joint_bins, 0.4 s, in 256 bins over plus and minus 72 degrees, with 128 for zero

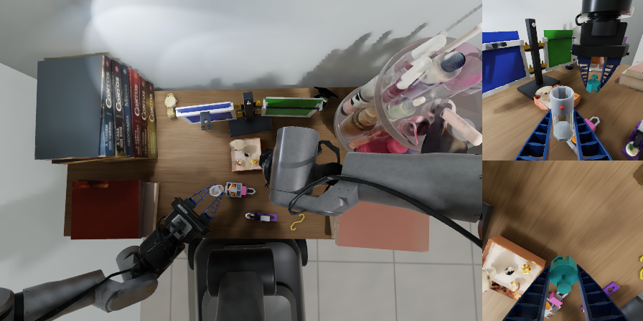R joints -83 -44 101 -98 104 -57 -136, 323 -101 58, 1 0 -100, -81 -59 -1, 35. L joints -28 51 -97 -94 -105 56 -56, 285 58 91, 69 -71 -11, -72 -70 1, 26. Camera 319 -39 700, 7 4 -100, -5 -100 -5

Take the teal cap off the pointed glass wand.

135 133 129 137 132 132 126 0 128 128 128 128 128 128 128 0
